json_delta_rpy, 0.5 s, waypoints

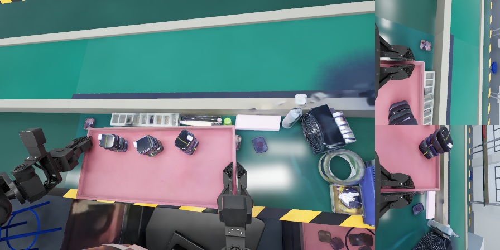R 338 -66 92, 76 32 -57, 39 -92 -1, 8. L 216 449 94, 59 26 -76, 40 -92 -1, 8. Camera 295 -96 740, 15 32 -94, 41 -88 -23

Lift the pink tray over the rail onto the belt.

{"right": {"position": {"x": 93.7, "y": -11.2, "z": 20.0}, "rotation": {"roll": 0.4, "pitch": -1.0, "yaw": -0.1}, "grip": 0.00}, "left": {"position": {"x": 102.7, "y": -6.9, "z": 20.0}, "rotation": {"roll": -0.1, "pitch": -1.0, "yaw": -0.4}, "grip": 0.00}}
